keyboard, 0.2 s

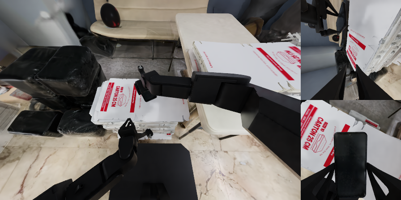R -27 479 361, -17 92 37, 89 -1 45, 80. L -103 477 146, -14 40 91, 13 91 -38, 23. Base. Camera 408, 1 87 50, 100 -1 0

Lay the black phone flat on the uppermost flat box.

R> a15 f50 w8 k1 x7
